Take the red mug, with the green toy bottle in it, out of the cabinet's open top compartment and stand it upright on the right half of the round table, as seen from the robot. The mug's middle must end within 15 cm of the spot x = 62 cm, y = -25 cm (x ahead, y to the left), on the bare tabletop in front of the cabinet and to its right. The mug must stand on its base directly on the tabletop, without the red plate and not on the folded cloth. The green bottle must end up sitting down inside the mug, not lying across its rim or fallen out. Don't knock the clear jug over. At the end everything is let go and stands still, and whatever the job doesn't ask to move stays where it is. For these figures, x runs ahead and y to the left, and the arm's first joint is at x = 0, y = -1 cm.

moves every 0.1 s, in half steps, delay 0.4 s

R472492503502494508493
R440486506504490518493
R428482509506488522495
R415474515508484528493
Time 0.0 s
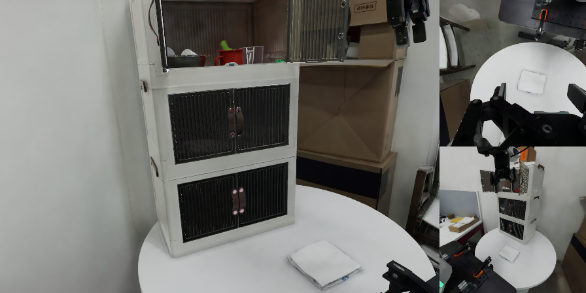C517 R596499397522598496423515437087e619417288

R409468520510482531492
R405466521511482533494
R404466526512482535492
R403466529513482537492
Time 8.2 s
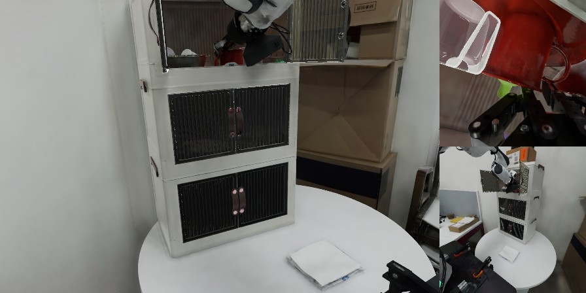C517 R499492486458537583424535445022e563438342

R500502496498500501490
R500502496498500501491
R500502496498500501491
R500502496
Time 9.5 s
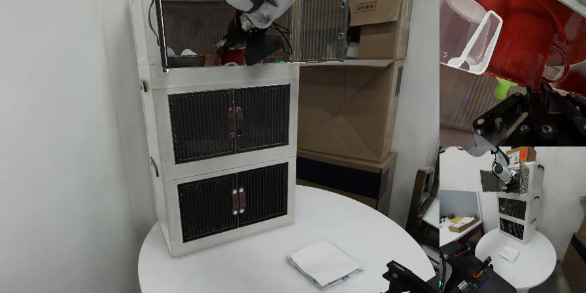C517 R499491486457537583424534445009e564437342

R514420466511500487492
R514442477508498490493
R514464489507500493493
R517478497506500494493
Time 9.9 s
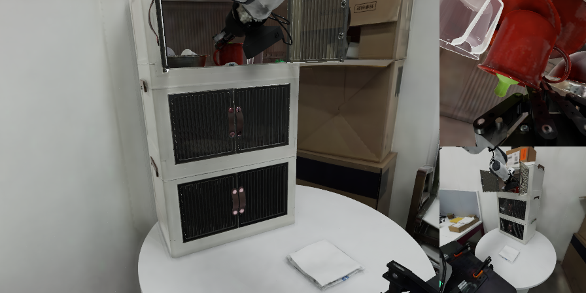C517 R499484481460537584425540446008e565435339

R513480499506500494493
R509478499504500495493
R507476500
R507480500
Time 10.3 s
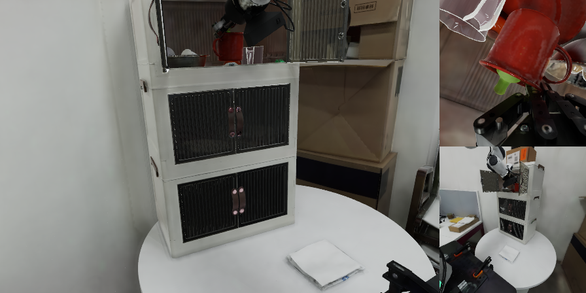C517 R499479479460536584426542447008e567432337

R504486500
R501494502
hold
R498504501
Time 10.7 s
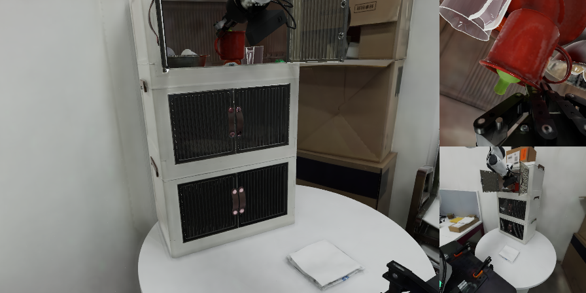C517 R500477479460536585427544447008e567432336

R497504502
R499504503
R500502504
R500502504
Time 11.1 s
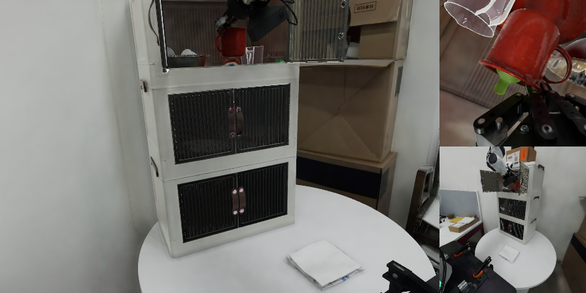C517 R501476478461536585428545448008e568431336

R500502504
hold
hold
hold
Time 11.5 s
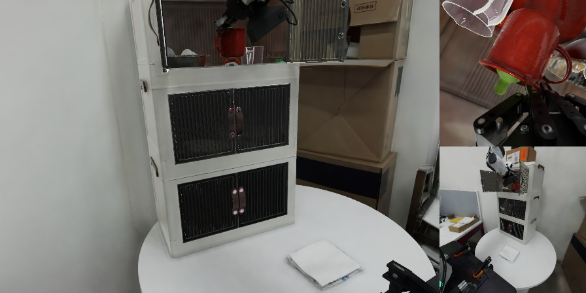C517 R500477478461536585428545447008e568431336

hold
R505498474
R512498443
R513498426497502499493
R512500406
R519502397
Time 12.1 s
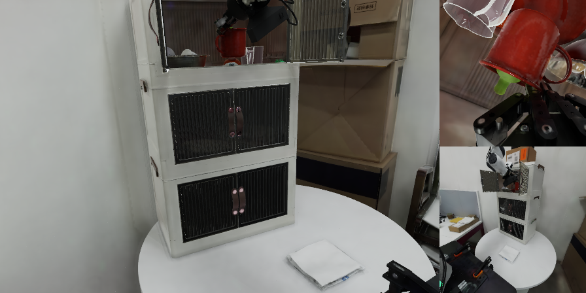C517 R501476478461536585428545448008e567431334

R529502391494498499493
R527504411496496500493
R527506411493496500493e539466422
R532508407493496500493
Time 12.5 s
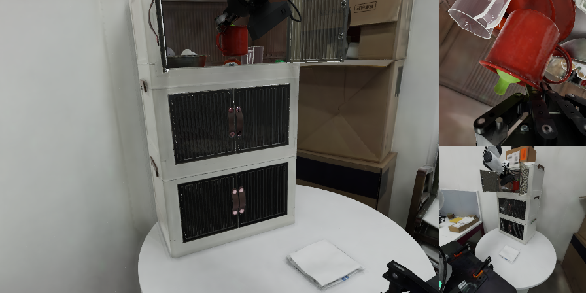C517 R502475468464536586427546450008e566429326

R532506399491498501493
R522510414492498502493
R525518414492498502493
R529526414492500502493
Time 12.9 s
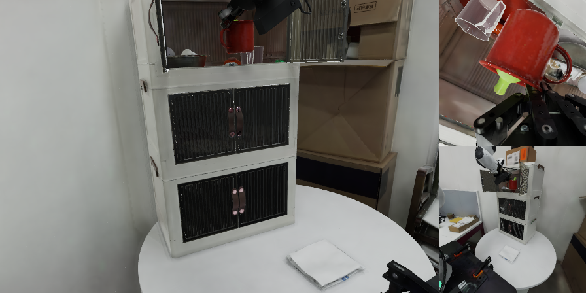C517 R505474456465537586427547450008e568426313

R535528408492502502493
R528524424492502502493
R526540435495498503493
R527556444498496504493
